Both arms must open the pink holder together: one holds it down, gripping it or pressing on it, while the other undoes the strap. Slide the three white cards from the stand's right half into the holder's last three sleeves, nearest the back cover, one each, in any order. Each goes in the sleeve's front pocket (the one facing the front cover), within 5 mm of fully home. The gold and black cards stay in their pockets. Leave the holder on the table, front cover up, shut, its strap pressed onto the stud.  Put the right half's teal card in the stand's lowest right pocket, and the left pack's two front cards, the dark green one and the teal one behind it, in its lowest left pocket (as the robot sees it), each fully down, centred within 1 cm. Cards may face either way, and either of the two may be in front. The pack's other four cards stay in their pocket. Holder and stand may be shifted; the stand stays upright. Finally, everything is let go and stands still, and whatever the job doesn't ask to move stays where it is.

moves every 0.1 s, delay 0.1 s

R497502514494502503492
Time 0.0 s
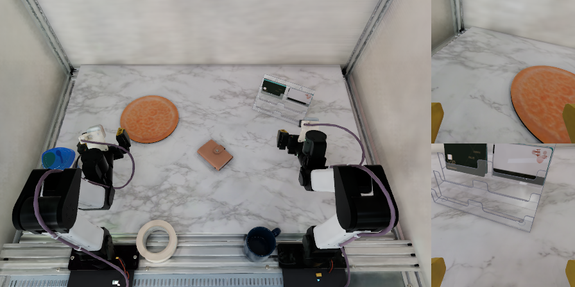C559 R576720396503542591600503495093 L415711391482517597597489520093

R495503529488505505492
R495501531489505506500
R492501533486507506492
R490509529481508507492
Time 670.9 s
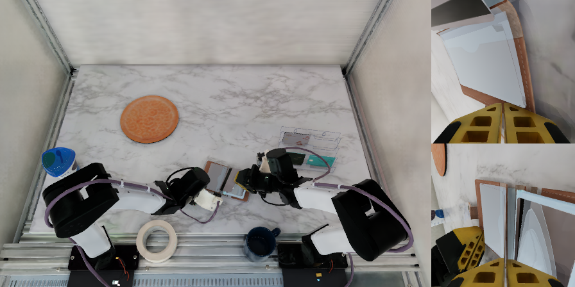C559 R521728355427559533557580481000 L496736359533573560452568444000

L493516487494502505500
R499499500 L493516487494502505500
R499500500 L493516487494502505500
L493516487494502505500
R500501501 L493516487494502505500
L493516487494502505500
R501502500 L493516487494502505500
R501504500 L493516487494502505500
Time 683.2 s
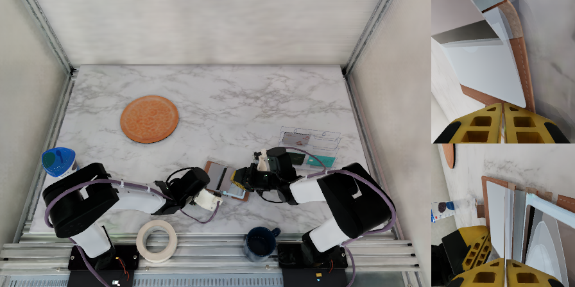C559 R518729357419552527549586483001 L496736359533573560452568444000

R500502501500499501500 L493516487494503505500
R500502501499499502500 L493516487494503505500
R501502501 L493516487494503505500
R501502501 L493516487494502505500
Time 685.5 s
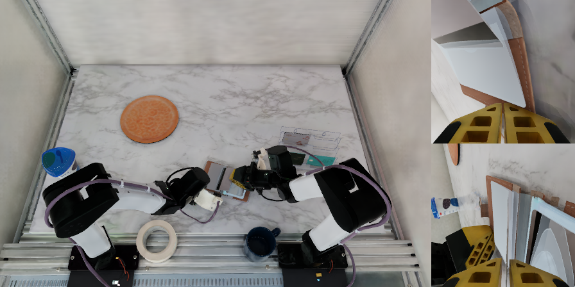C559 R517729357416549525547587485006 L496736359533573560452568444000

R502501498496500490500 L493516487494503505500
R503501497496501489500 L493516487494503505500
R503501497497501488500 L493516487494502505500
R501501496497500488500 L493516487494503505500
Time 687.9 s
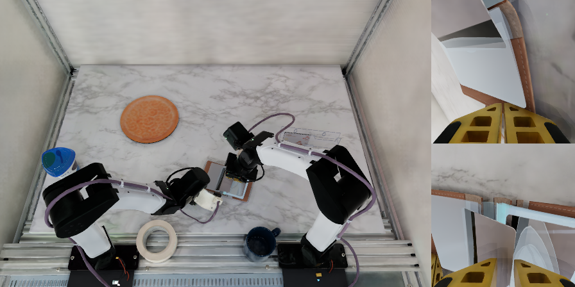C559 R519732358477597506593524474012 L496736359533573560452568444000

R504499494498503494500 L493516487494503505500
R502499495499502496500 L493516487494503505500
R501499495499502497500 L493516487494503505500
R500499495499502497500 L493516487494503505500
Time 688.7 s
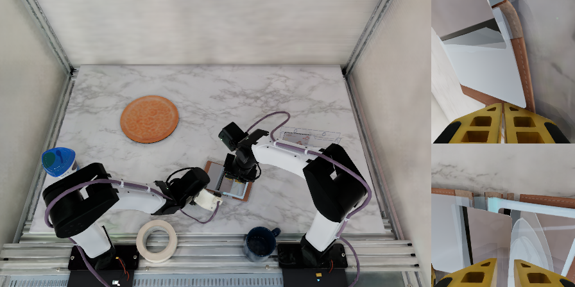C559 R520732357484599504594517471012 L496736359533573560452568444000

L493516487494503505500
L493516487494503505500
L493516487494503505500
R499498501502499506500 L493516487494503505500
R498495501503499511500 L493516487494503505500
R497495501505499517495 L493516487494503505500
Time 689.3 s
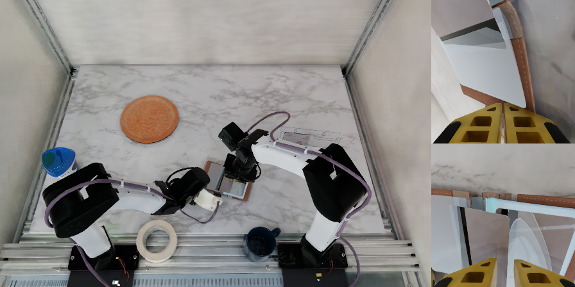C559 R520732357484599504594516470012 L496736359533573560452568444000

R496491501507499522495 L493516487494503505500
R494490504509499526500 L492516487494503505500
R491491506510498528500 L492516487494503505500
R489491507511497529496 L492516487494503505500
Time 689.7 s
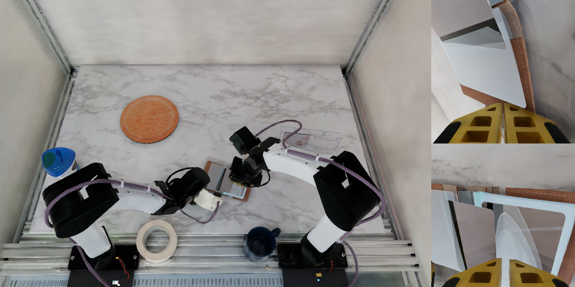C559 R522733355471595508590530468005 L496736359533573560452568444000

R488492507511496530500 L492517486494503505500
R488491506510495523500 L492517486494503505500
R489491506508495516500 L492517487494503505500
R491491504507495510500 L492516486494503505500
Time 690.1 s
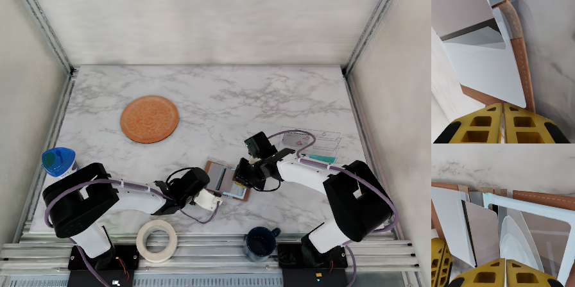C559 R521733356452587513581550469000 L496736359534573560453568444000

R493492504506496508500 L492516486494503506500
R495493503505496507500 L492517486493503506500
R496493502505496507500 L493516487494503505500
R497493502504497506500 L493516487494503505500
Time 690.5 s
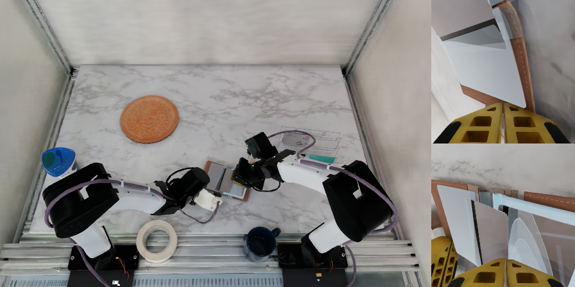C559 R520732356449585514580553471000 L496736359534573560453568444000

R497493502504498504500 L493516487494503505500
R497494503503499503500 L493516487494502505500
R499496502 L493516487494503505500
L493516487494503505500
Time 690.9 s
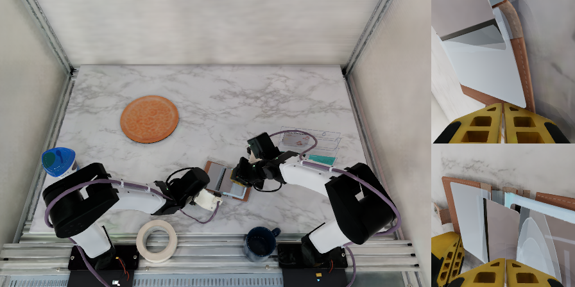C559 R519731357445582516578558475000 L496736359534573560453568444000

L493516487494503505500
R501502500 L493516487494503505500
R501503500499500499500 L493516487494503505500
R501503500 L493516487494503505500
R501504500 L493516487494503505500
R501505500498500498500 L493516487494503505500
R501506500 L493516487494503505500
R501507500497500498500 L493516487494503505500
R501508500497500498500 L493516487494503505500
R501509500497500498500 L493516487494503505500
R501509500496500498500 L493516487494503505500
R501510500496500498500 L493516487494503505500
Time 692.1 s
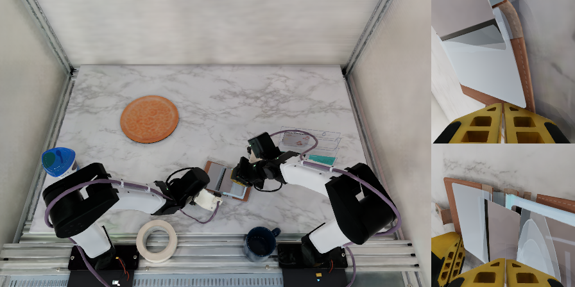C559 R519731357444581516578558476000 L496736359534573560453568444000

R500509500496500498500 L492516487494502505500
R500509500497500498500 L493516487494503505500
R500508500497500498500 L493516487494503505500
R500508500497500498500 L493516487494503505500
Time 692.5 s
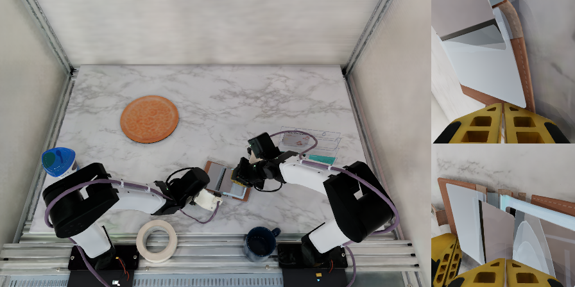C559 R520732357445582515578557475000 L496736359534573560453568444000

R500507500497500498500 L493516487494503505500
R500507501497500498500 L493516487494503505500
R499506501497500498500 L493516487494503505500
R499506501497500498500 L493516487494503505500
R499504501 L492516487494503505500
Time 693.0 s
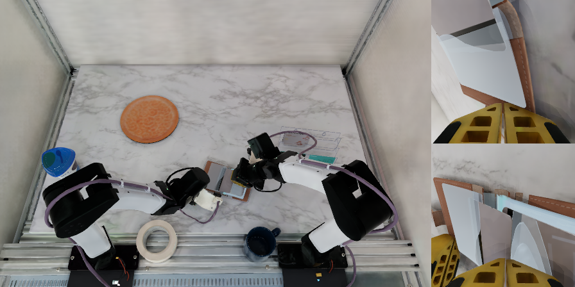C559 R519732357445582514578557474000 L496736359534573560453568444000

R501504500 L493516487494503505500
R502504499 L493516487494503505500
R502503499 L492517487494503506500
R503503498 L492516487494502506500
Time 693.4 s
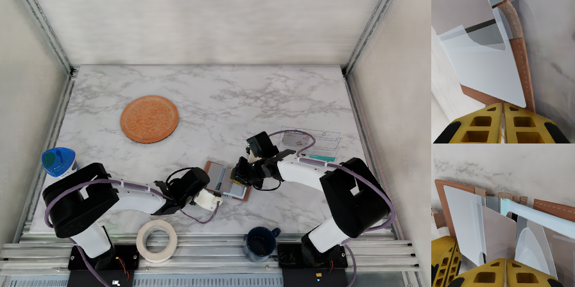C559 R519733357445582513578557474000 L496736359534573560453568444000

R503503498 L493516487494503505500
R503503498 L493516487494503505500
R503503498 L493516487494502505500
R502503499 L493516487494503505500
R502502499 L493516487494503505500
R501502499 L493516487494503505500
R501502499 L493516487494502505500
R501502499 L493516487494502505500
R501502499 L493516487494503505500
R501502499 L493516487494503505500
R500500500 L493516487494503505500
L493516487494503505500
L493516487494503505500
L493516487494503505500
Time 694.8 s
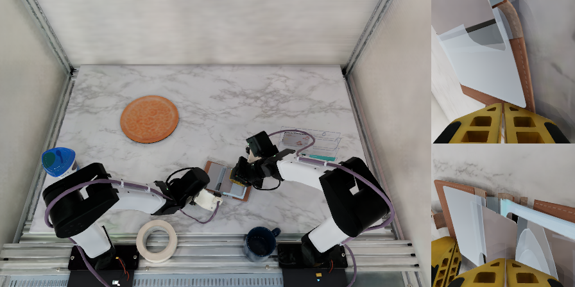C559 R519733357445582513578556474000 L496736359534573560453568444000

L493516487494503505500
R500500501 L493516487494503505500
R499501501 L493516487494503505500
R498501501 L493516487494503505500
R497501502 L493516487494503505500
R496502502 L493516487494503505500
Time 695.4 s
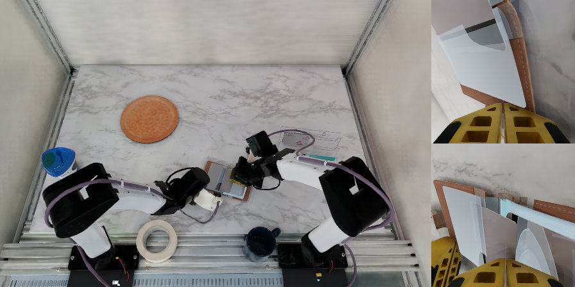C559 R519733357445583512579556474000 L496736359534573560453568444000

R496502502 L493516487494503505500
R495503501 L493516487494503505500
R495503501499500500500 L493516487494503505500
R494503501 L493516487494503505500
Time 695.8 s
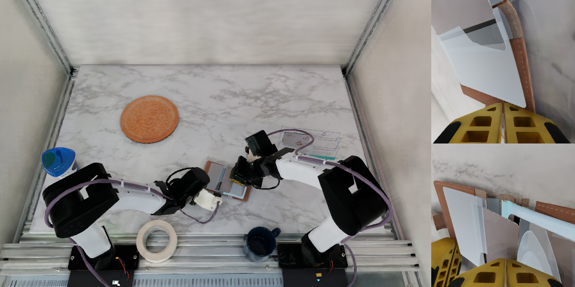C559 R518733358446583512579556474000 L496736359534573560453568444000

R494503500 L493516487494503505500
R495503499 L493516487494503505500
R494503499 L493516487494502505500
R494503498 L493516487494503505500
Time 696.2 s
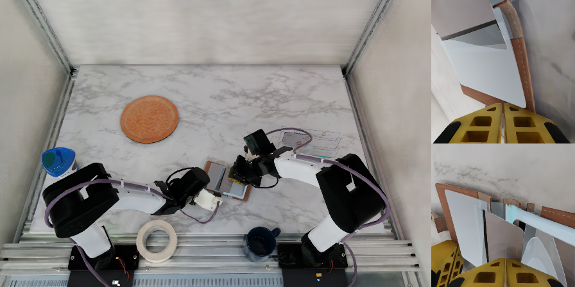C559 R517733358446583512579555474000 L496736359534573560453568444000

R495503498 L493516487494503505500
R496502498 L493516487494503505500
R496502498 L493516487494503505500
R496502498 L493516487494503505500
R496502498 L493516487494503505500
R496502498 L493516487494503505500
R496502498 L493516487494503505500
R497498498 L493516487494503505500
R499494499500500500500 L492516487494503506500
R499490500500500497514 L492517487494503506500
R499486502500500495509 L493516487494503505500
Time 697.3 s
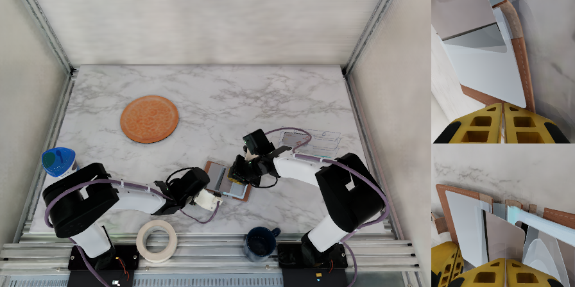C559 R517733359446584512579555474002 L496736359534573560453568444000

R497485501499500488526 L493516487494502505500
R495487499498500483519 L493516487494502505500
R490488498497500479533 L493516487494503505500
R492492497496501477522 L493516487494503505500
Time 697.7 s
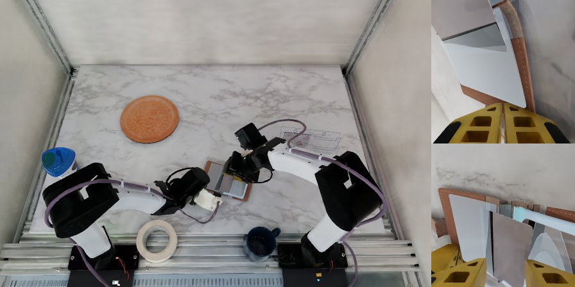C559 R516730360459591510587542474034 L496736359534573560453568444000

R494496498495502479530 L493516487494503505500
R496499498495503482519 L493516487494502505500
R498501497495504486510 L493516487494503505500
R497501497496503488519 L493516487494503505500
